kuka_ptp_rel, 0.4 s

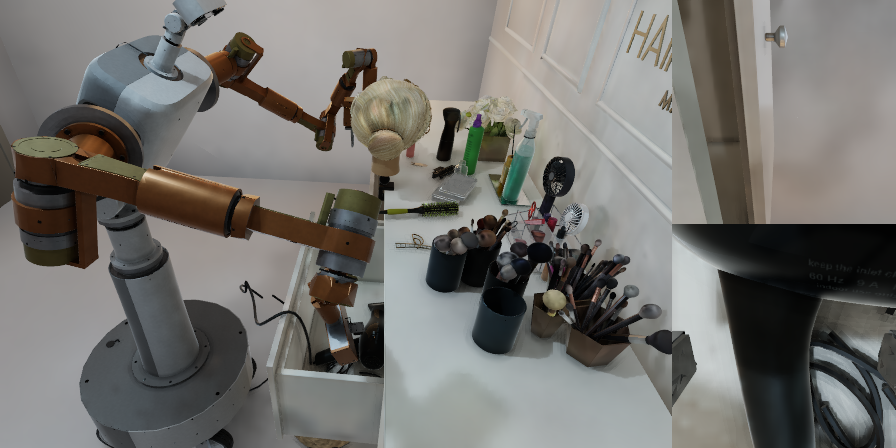R joints 21 70 -34 -91 44 36 104, 421 -152 -216, 24 31 -92, 29 -93 -24, 65. L joints 8 58 -77 -110 -60 140 35, 427 464 68, -1 1 -100, -100 1 1, 84. Camera 459 -862 643, -8 82 -56, 99 10 0

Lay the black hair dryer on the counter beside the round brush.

R: PTP_REL {A1 -2.95, A2 2.29, A3 0.06, A4 5.26, A5 -0.07, A6 -1.97, A7 -1.09}
R: GRIP(65.7)
